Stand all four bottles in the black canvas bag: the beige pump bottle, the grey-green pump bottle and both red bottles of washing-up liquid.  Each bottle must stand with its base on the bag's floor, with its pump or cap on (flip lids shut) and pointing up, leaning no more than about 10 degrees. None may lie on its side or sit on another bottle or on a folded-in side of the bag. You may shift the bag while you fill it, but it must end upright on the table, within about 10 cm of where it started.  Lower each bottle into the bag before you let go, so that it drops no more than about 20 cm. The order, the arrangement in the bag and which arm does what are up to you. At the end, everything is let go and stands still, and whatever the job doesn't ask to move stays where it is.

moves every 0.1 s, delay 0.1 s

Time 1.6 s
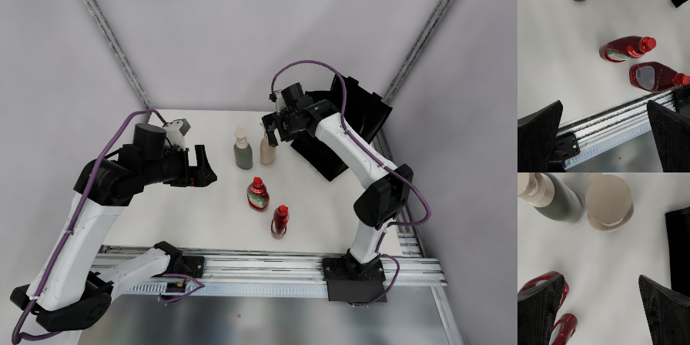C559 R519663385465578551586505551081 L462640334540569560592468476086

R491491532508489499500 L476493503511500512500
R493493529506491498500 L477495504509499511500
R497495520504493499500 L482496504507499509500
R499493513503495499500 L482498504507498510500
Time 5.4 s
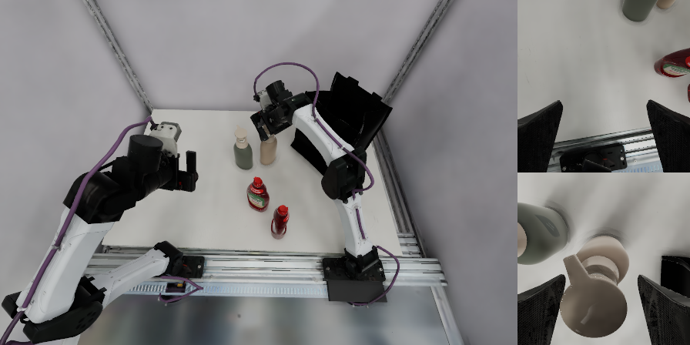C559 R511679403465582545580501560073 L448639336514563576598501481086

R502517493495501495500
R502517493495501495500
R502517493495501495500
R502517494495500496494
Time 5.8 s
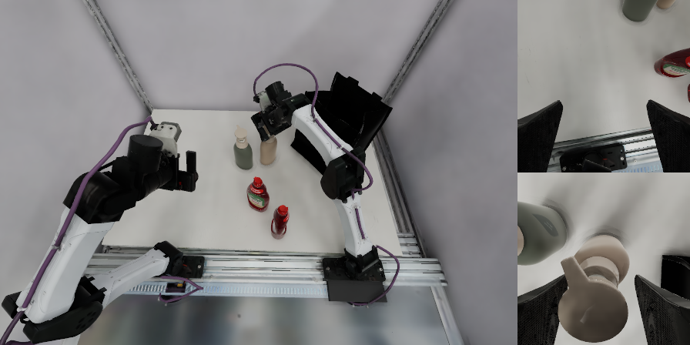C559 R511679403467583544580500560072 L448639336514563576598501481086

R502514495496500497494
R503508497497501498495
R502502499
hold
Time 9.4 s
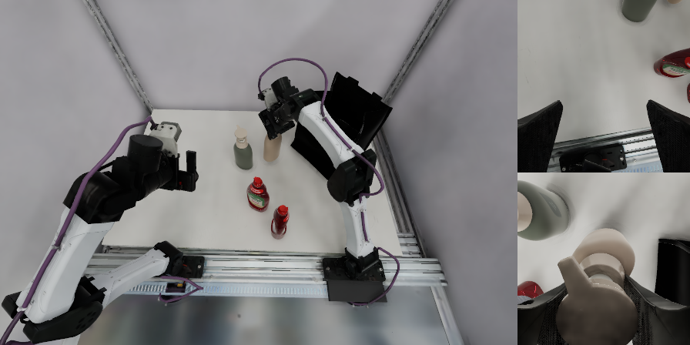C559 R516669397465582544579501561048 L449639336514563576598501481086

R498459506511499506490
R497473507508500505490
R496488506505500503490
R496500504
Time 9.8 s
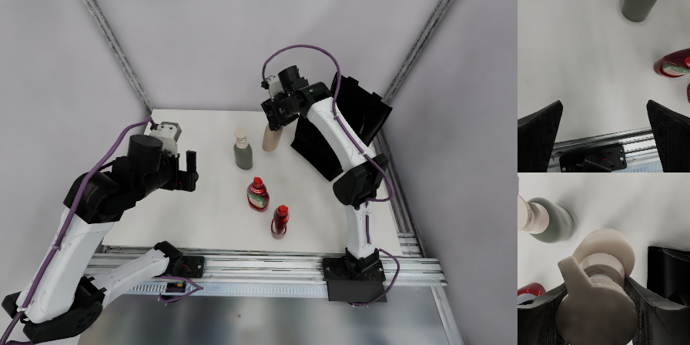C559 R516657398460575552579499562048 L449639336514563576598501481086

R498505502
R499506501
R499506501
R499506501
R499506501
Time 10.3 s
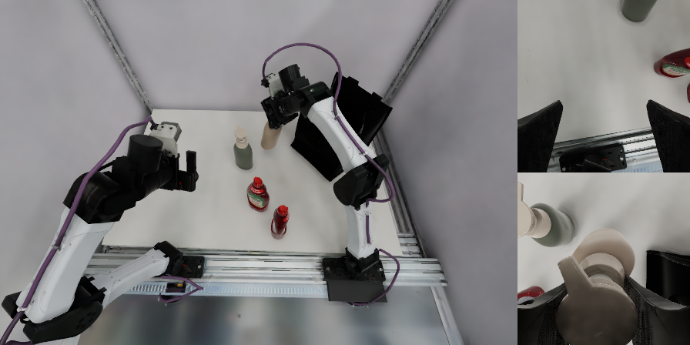C559 R515657399459575553578499562048 L449639336514563576598501481086

R499506500
R500507500
R500507500
R500507500
R500505499
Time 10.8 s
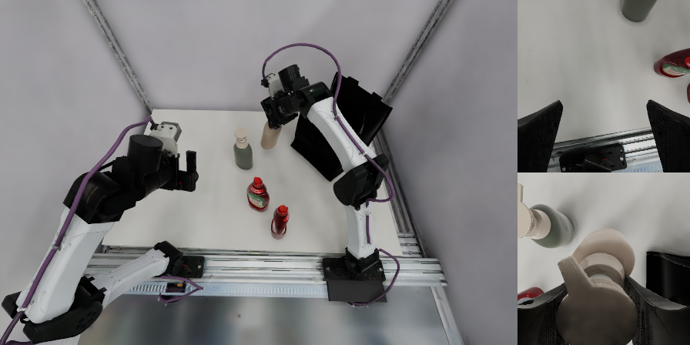C559 R515657399459575553578499562048 L449639336514563576598501481086

R500504500
R500503500
R500503500
R500502500
R500502500
R500502500
R500502500
R500502500
R500502500
R500502500
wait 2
R506485497503499502490
R513469493506497505490
R522447488511496509490
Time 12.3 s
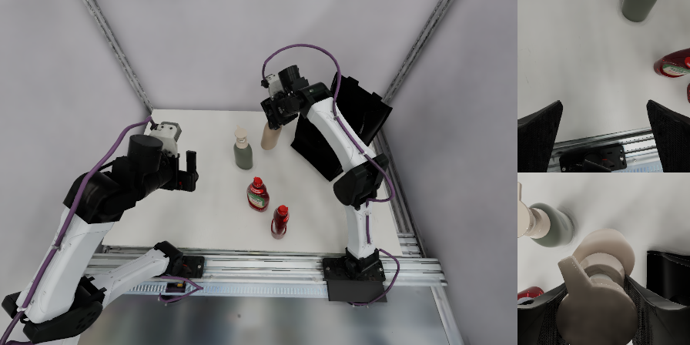C559 R516659399459575552578500562048 L449639336514563576598501481086

R530422484516495512490
R524420486517495512490
R512430491517495510490
R510433488516493510490
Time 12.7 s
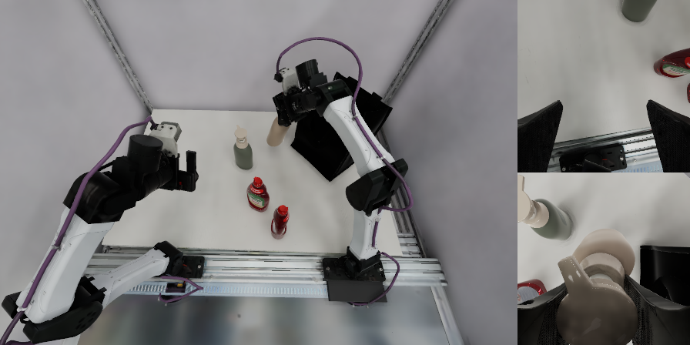C559 R525644396454567558578500562048 L449639336514563576598501481086

R513435485515491511490
R521425481516490513490
R521431483515493511490
R524418479518493512490
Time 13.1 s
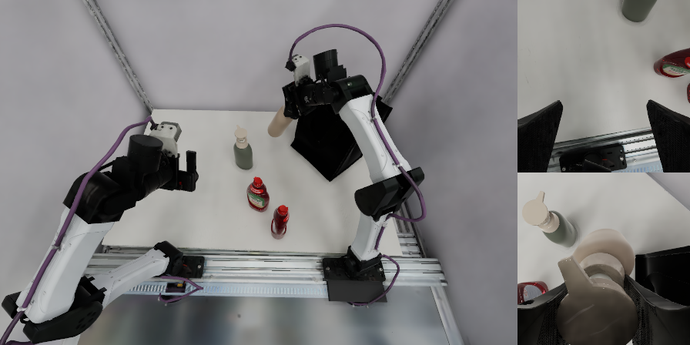C559 R530634395446559560576502565048 L449639336514563576598501481086

R512432480516493509490
R515426477516491511490
R524421475518492512490
R520432477515493511490
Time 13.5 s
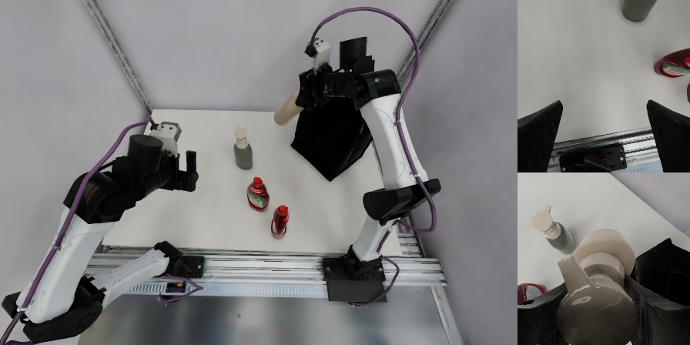C559 R536620392441549564574503567048 L449639336514563576598501481086

R526437480516497509490
R527445481514499507490
R530449483513500507490
R525454485512500506490
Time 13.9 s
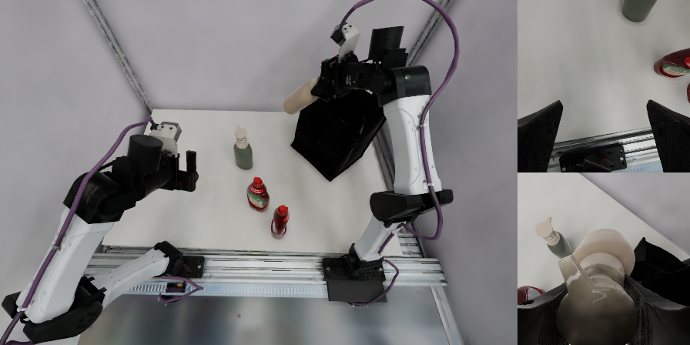C559 R546610391440541569576503564048 L449639336514563576598501481086

R529459488512503504490
R531463488511504503490
R535464489511505503490
R530466489510504502490
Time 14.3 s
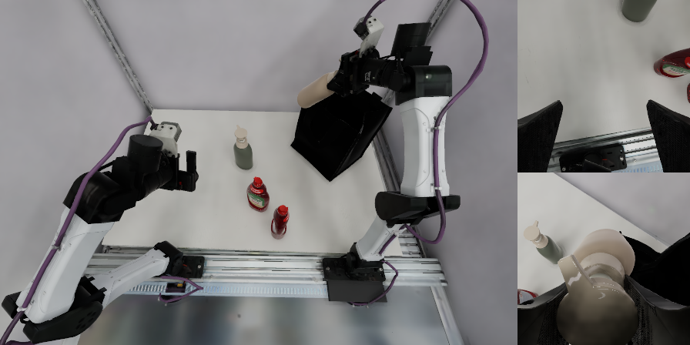C559 R558607392446538575582502558048 L449639336514563576598501481086

R532470491509505501490
R531473492509505501490
R536476494508506501490
R530477495508505500490
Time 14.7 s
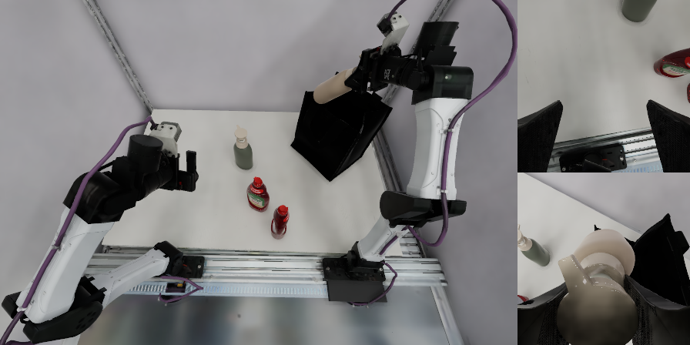C559 R570605393454537581587502549048 L449639336514563576598501481086

R529483497507505499490
R527489499505504499490
R531495502504504498490
R527495502504503498490
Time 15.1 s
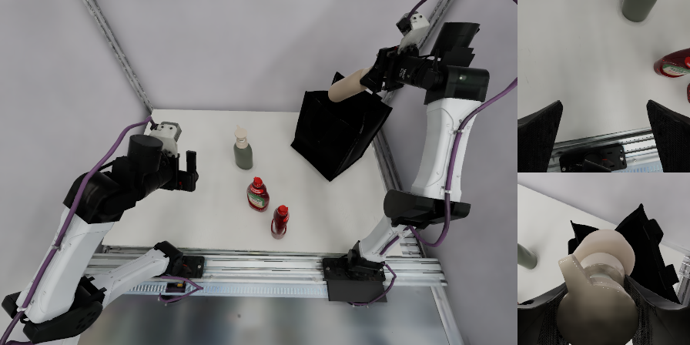C559 R581605394462537585592502540048 L449639336514563576598501481086

R520509506500499497490
R511523511496495496490
R507536515492493496490
R504546519490491496490
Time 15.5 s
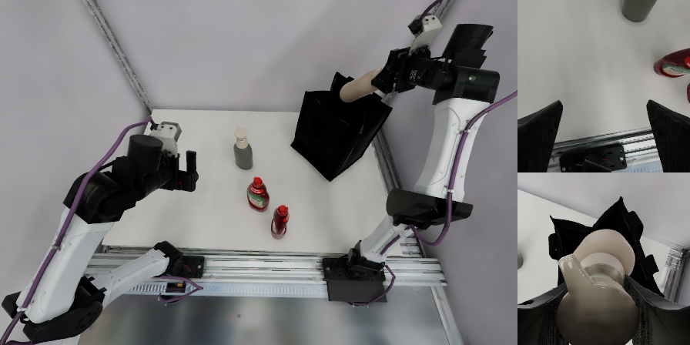C559 R588610395465540585593500538048 L449639336514563576598501481086

R501548519489489496490
R497544517491488497490
R490542515492487497490
R484537513494486497490
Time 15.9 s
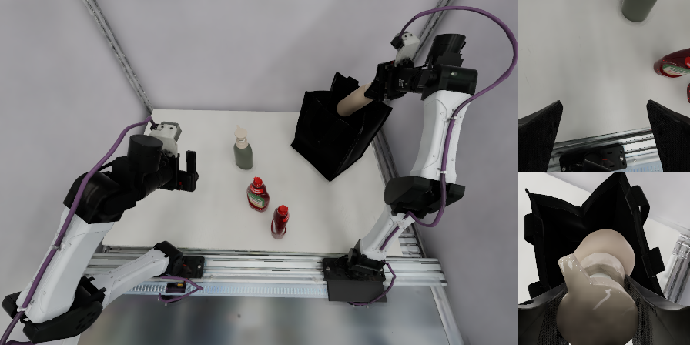C559 R590627402463553576591502542048 L449639336514563576598501481086

R479534512495485497490
R471537508494485498490
R465542505492486498490
R465541502491488498490
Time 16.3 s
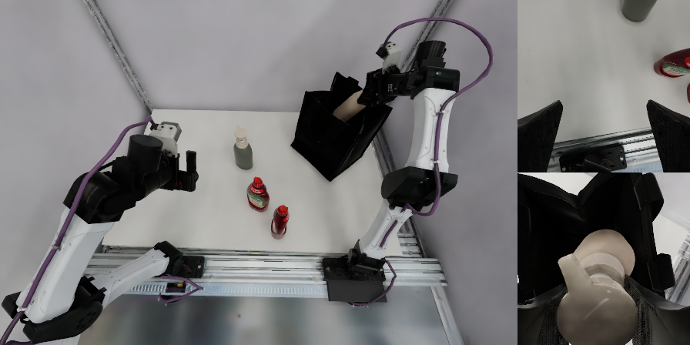C559 R586637405459560569586502550048 L449639336514563576598501481086

R464535505493490497490
R464528510495492495490
R472522509496494496490
R472524513495495496490
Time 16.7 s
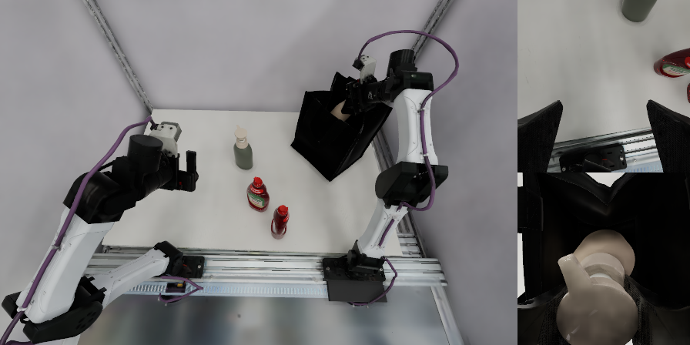C559 R576646406456566560582503557048 L449639336514563576598501481086

R472525514495496496490
R475525516496498495490
R476523515497498496490
R486519513
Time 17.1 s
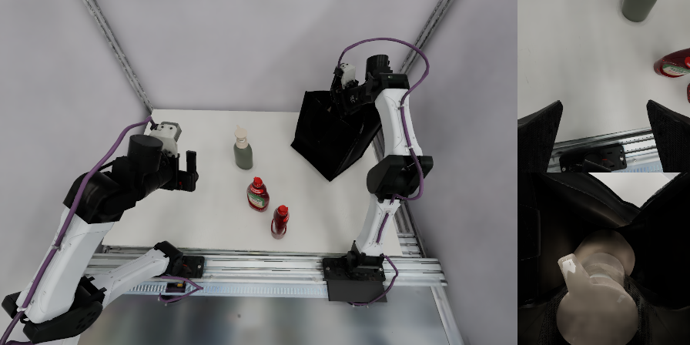C559 R568657410458573554580503560048 L449639336514563576598501481086

R497517513500499500490
R509515510499500500490
R515519507
R522523504496500500490
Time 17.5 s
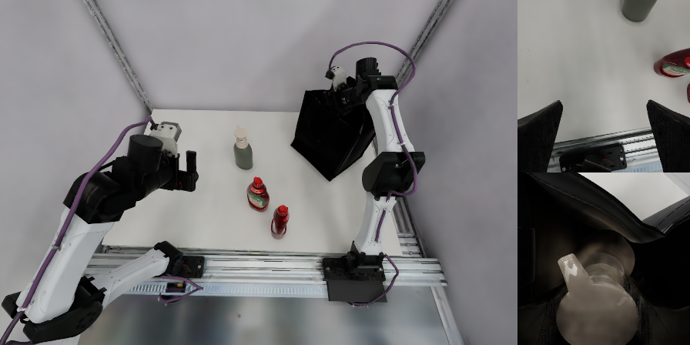C559 R568661413458573553580502560048 L449639336514563576598501481086

R527521502496499499490
R527518499496498499490
R525517497496497500490
R522516494495496500490
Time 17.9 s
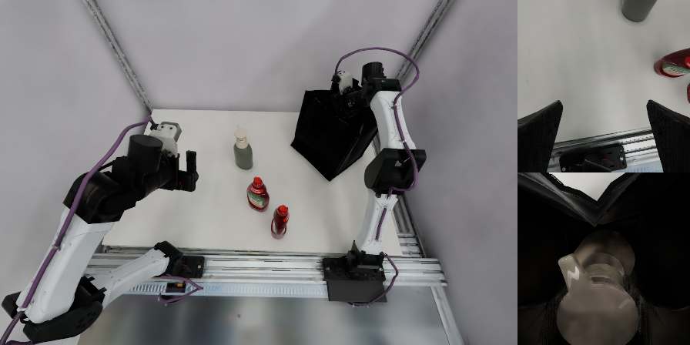C559 R577667415462576553582501558048 L449639336514563576598501481086

R520514491494496501490
R518515487492496501490
R516515483491496501490
R509509484492495501490
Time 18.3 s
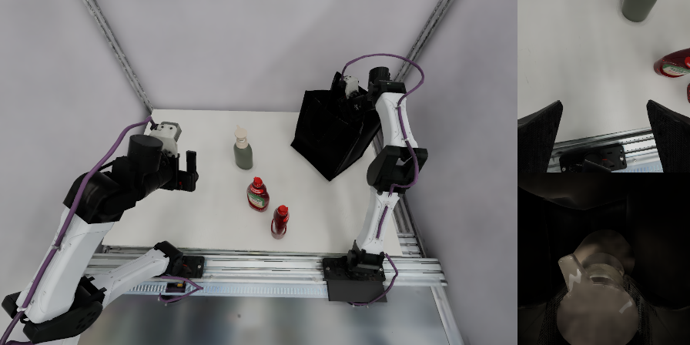C559 R585673415464579550582501557048 L449639336514563576598501481086

R506509483492495500490
R504510483492496500490
R505512482491497499490
R505512482491498500490
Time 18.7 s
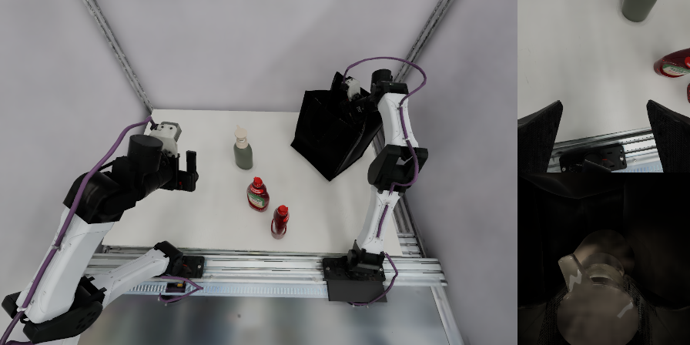C559 R587674414464580548581500559048 L449639336514563576598501481086

R506514483491499499490
R506516485492499499490
R506518486492499499490
R505520486492499499490
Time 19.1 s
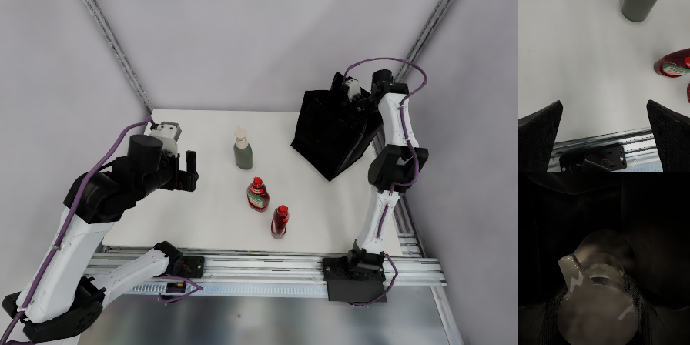C559 R589676413466581547580499559048 L449639336514563576598501481086

R506520488493500498490
R506517489494500498490
R505513490495499499490
R504507490496499500490
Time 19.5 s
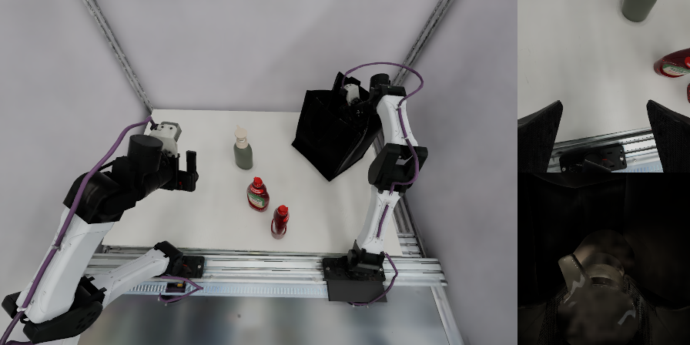C559 R590680413468583545581499559048 L449639336514563576598501481086

R503504491496499500490
R502504490496499500490
R502504490496499500490
R502504490496499500490
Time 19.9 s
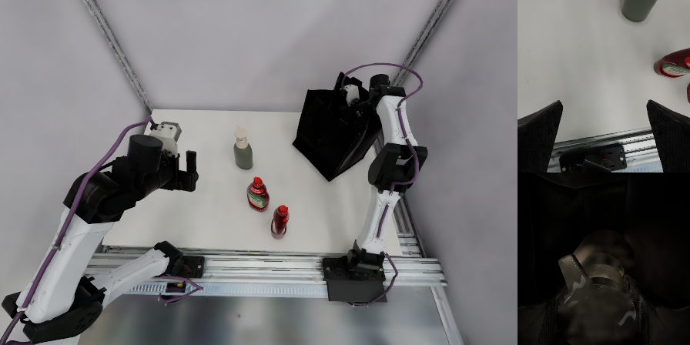C559 R590680413468583545581499559048 L449639336514563576598501481086

R502504491496499501490
R501503491496500501490
R499502492497500501490
R497502494
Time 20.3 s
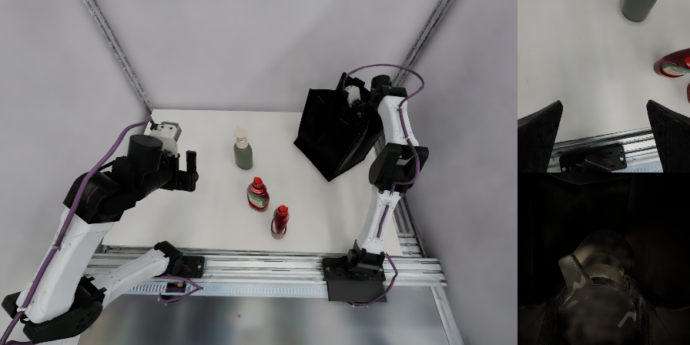C559 R591681412468584544580499559048 L449639336514563576598501481086

R496501496
R496500497
R496500497
R496500497
R496500497
R496500497
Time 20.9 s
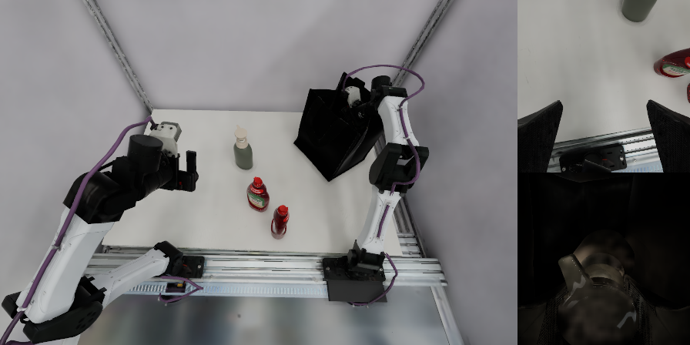C559 R591681411468584544580500559048 L449639336514563576598501481086

R497500497
R497500497
R498500497
R498500497
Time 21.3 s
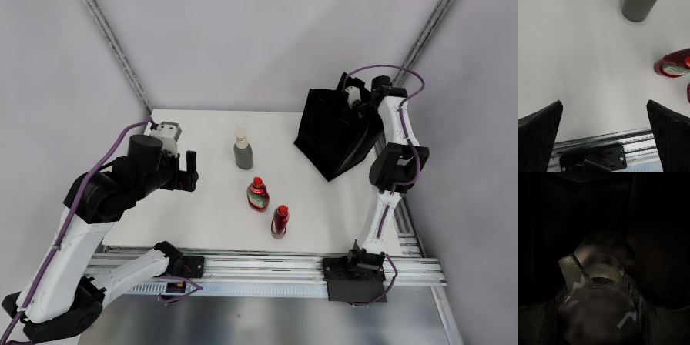C559 R591681411468584544580500559048 L449639336514563576598501481086

R499500498
R499500498
R499500498
R499500498
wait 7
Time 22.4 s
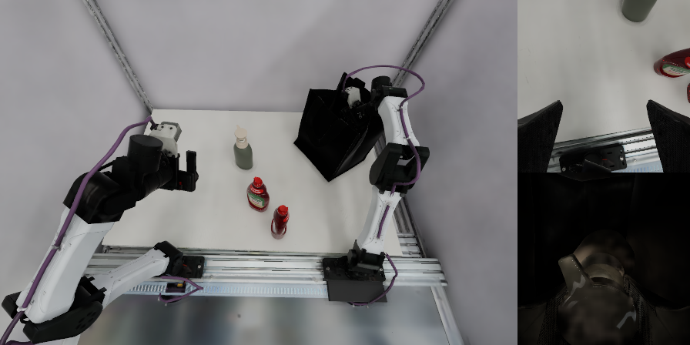C559 R591681411468584543580500559048 L449639336514563576598501481086

hold
hold
R500500501500500500519
R500500501500500500519
R500500501500500500518
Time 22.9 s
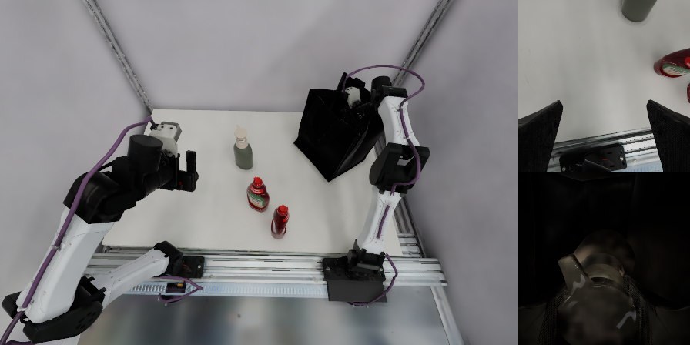C559 R591681410467584543580502560063 L449639336514563576598501481086

R502501502
R504503504
R504503504
R504503504
R501489507503501500500
R498475511506501503500
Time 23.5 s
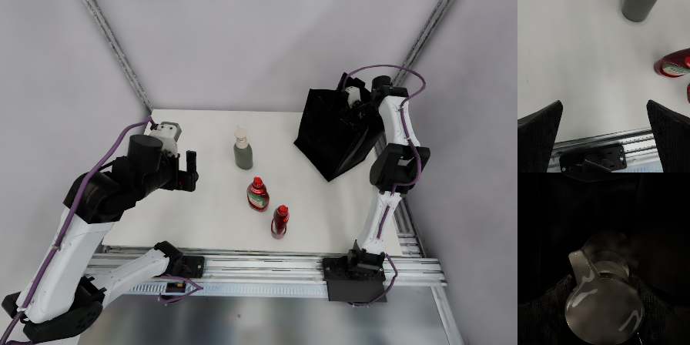C559 R590679410466584543580502560066 L449639336514563576598501481086

R492457516511504506500
R486449517513506510500
R482448513512512511500
R481439510513517510500
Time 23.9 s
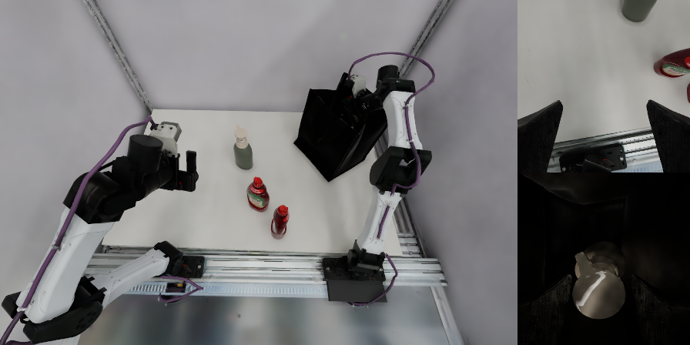C559 R589668414465577553584501555066 L449639336514563576598501481086

R485427504516521508500
R491419498518524506500
R500418492519526505500
R506423489517527504500
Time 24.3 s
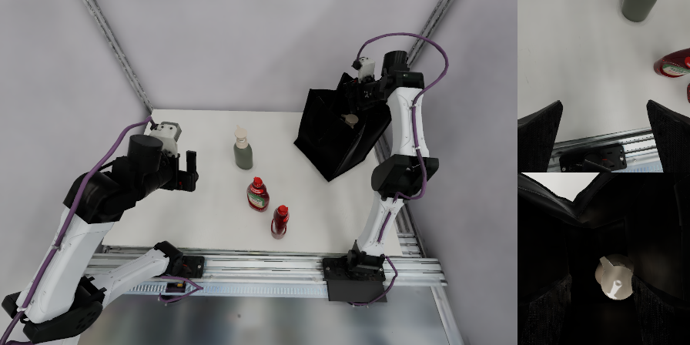C559 R584644411471566569592501539066 L449639336514563576598501481086

R498432490515525504500
R487439492513523503500
R474456495511515502500
R467468494508509501500
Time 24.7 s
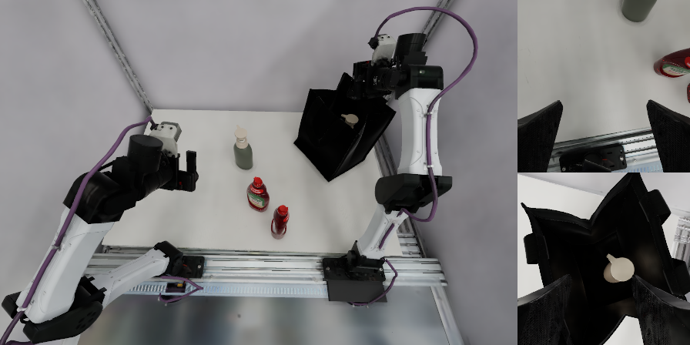C559 R579624406482555582598500521066 L449639336514563576598501481086

R465481492505504500500
R477490497504504500500
R475498499502501499500
R472503499501499499500
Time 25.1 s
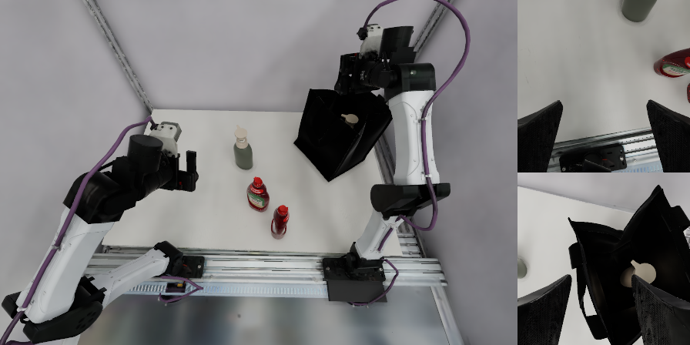C559 R567619402480552583597501522066 L449639336514563576598501481086

R465503499502497498500
R469503500502497499500
R469503501503496499500
R469502503503496499500
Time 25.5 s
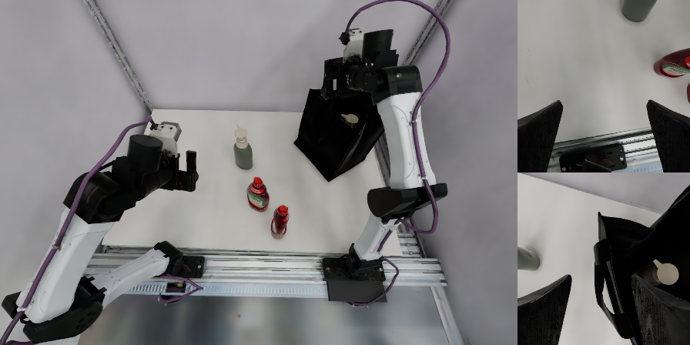C559 R555620399474554580595502530066 L449639336514563576598501481086

R462503503503495499500
R467502504504496499500
R467507505503496499505
R468513507502496498505
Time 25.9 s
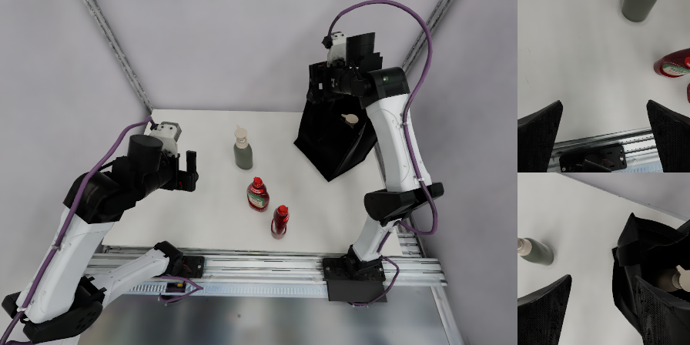C559 R544622396467554577593502538066 L449639336514563576598501481086

R463515506502495498500
R468512507503496499500
R468517508502496499500
R469521509502497498500
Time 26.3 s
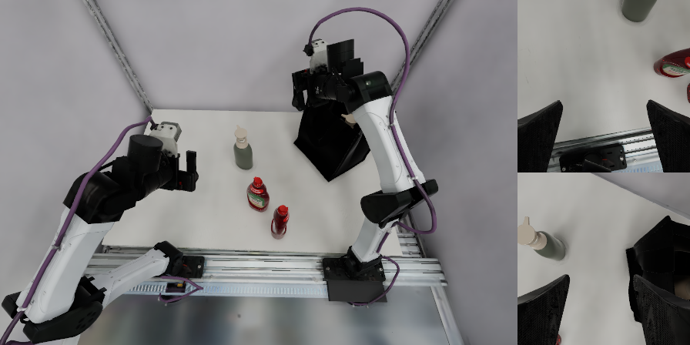C559 R533626393462556573589502545070 L449639336514563576598501481086

R463523508502496498500
R468519508502497499500
R468521509502497499500
R469526511502498498500
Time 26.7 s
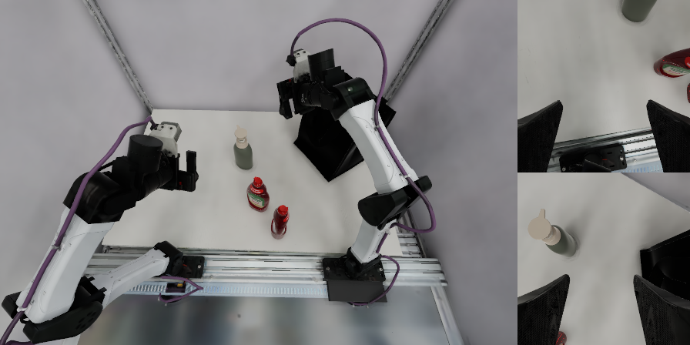C559 R524631391457558570586502551070 L449639336514563576598501481086

R464534511500497497500
R468531511500497497500
R467533512500497498506
R468538513499498497506
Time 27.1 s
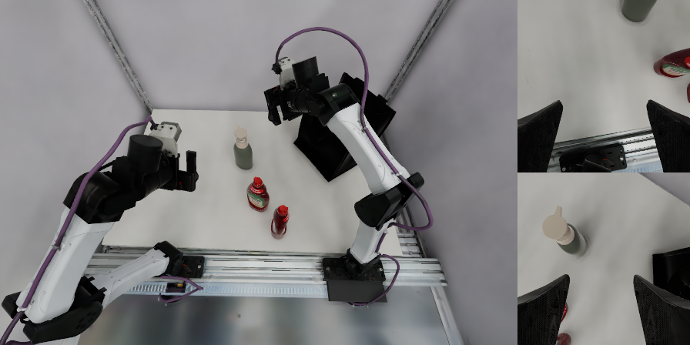C559 R515636389454559566583501556071 L449639336514563576598501481086

R463543511499497497500
R467538511499498497500
R467540511499498497500
R468539512499498497500
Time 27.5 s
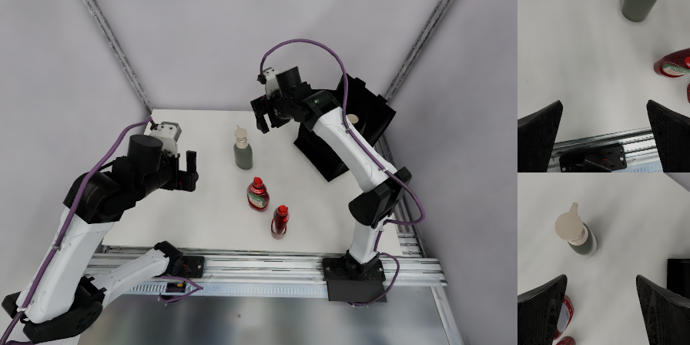C559 R506644388452563561579502561075 L449639336514563576598501481086

R467539511500498497500
R468540509499498496500
R473536509500499496500
R478531511500500497500
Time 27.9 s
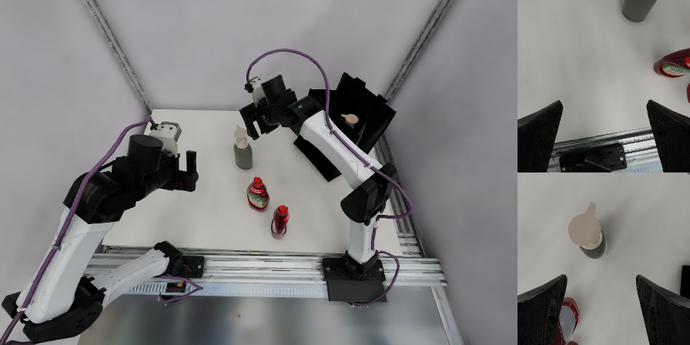C559 R497652387450566557576502565075 L449639336514563576598501481086

R482526512
R484522512502501498500
R485519512
R486518512503500499500
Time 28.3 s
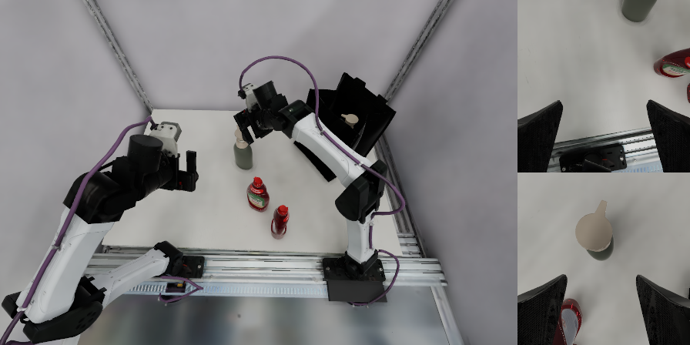C559 R494656386450567555575502566075 L449639336514563576598501481086

R486518512
R486519512502500499500
R486520511
R488520510
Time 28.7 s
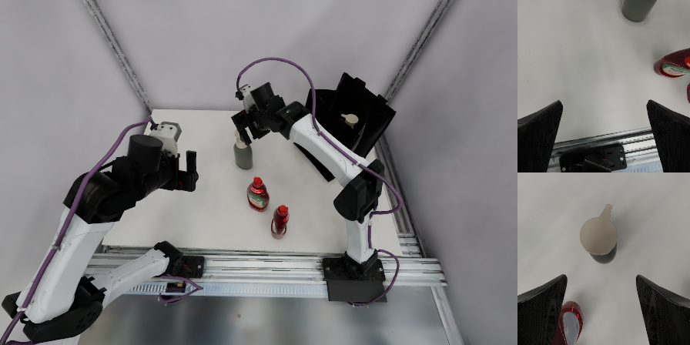C559 R492658386450567555575502566075 L449639336514563576598501481086

R489516511
R491512511503501499500
R492511511503501499500
R492511511503501499500
R492511511503501499500
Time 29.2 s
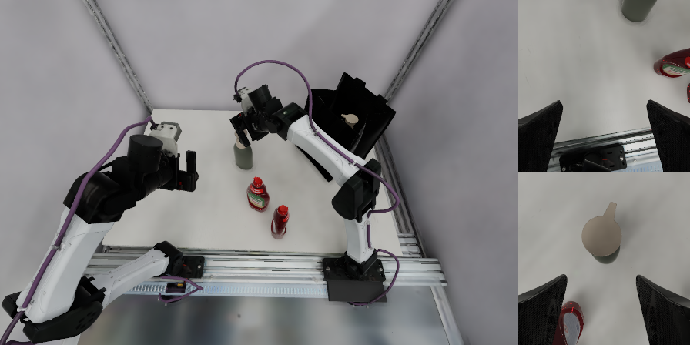C559 R491659386450568554575502567075 L449639336514563576598501481086

R493510510
R496506508
R499500505
R501495503
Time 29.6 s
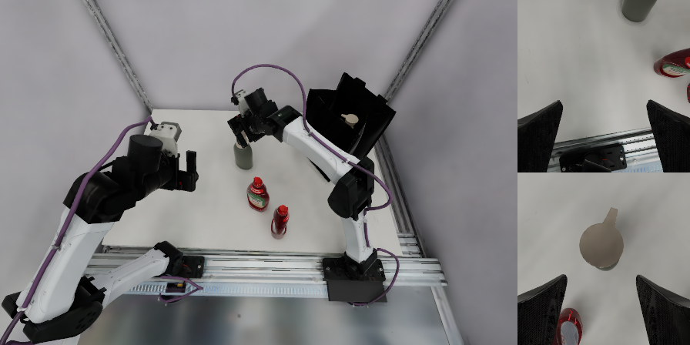C559 R490663389451568555575500566075 L449639336514563576598501481086

R501495501
R501497500
R501497499
R501497499
R501497499
R501497499
R501497499
R501497499
R501497499
R501497499
R501497499
R496509503498500498500
R492521506495500496500
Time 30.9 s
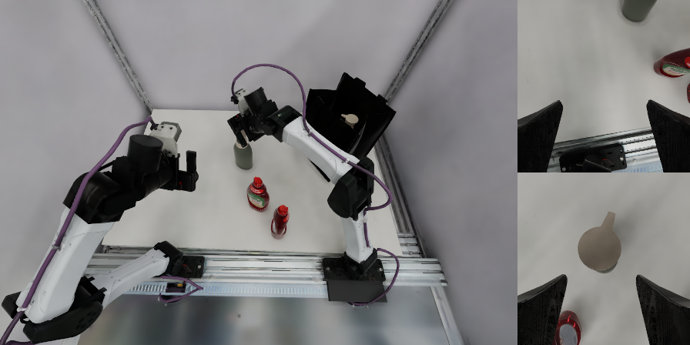C559 R489662389451567556575500566075 L449639336514563576598501481086

R489536510492500494500
R488558511488500490500
R494561504487500489500
R497559500487500489500
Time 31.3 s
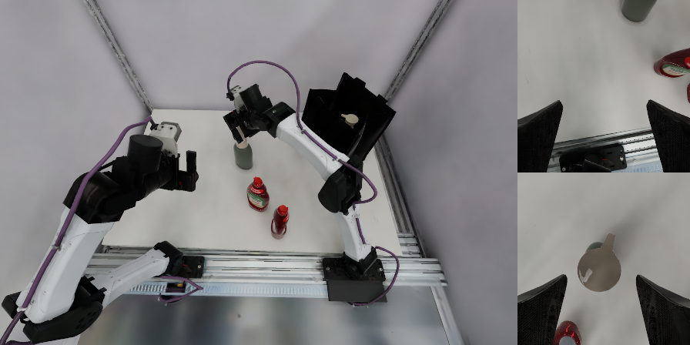C559 R485668395453569554575500566075 L449639336514563576598501481086

R499550498489500491500
R498538500492500493500
R498539499493500494500
R501535496493500494500
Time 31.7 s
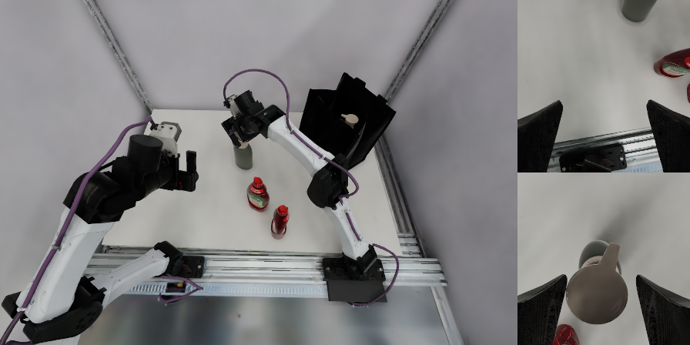C559 R484676396456574550575500566075 L449639336514563576598501481086

R502529495494500495500
R502523494495500496500
R502522495495500496500
R502522495495500496500
